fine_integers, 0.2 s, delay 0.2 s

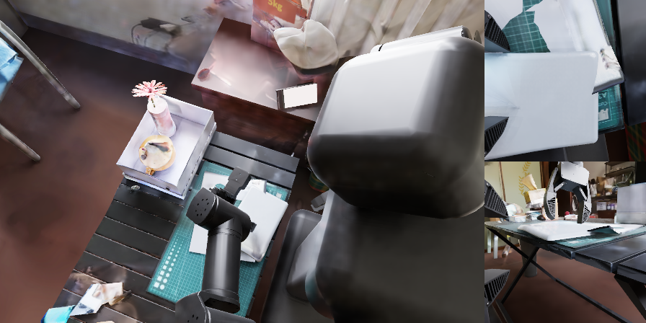R 42 -167 19, 69 69 -21, -15 -14 -98, 59. L 243 -50 22, -29 -18 -94, -94 27 23, 73. Camera 154 202 1102, 13 -37 -92, -94 -33 0
4186,-16721,1931,-16743,7041,-5619,5887,24269,-4965,2206,17205,-22059,-492,7312

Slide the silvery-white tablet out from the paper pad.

4157,-16709,1918,-16761,7028,-5606,5902,22671,-5031,2137,17144,-22035,-572,7250
